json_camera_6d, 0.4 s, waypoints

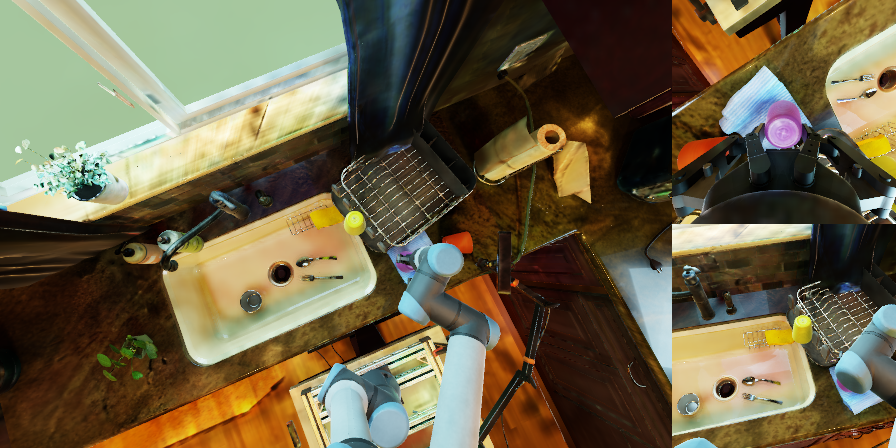R 251 122 930, 0 15 99, -99 -12 2, 56. Camera 1032, 0 -14 -99
{"arm": {"position": [0.251, 0.122, 0.930], "rotation": [-0.118, 0.982, -0.144, -0.993, -0.117, 0.018], "gripper": 0.056}}

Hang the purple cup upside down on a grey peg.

{"arm": {"position": [0.246, 0.113, 0.814], "rotation": [-0.023, 0.990, -0.138, -1.000, -0.023, 0.003], "gripper": 0.016}}
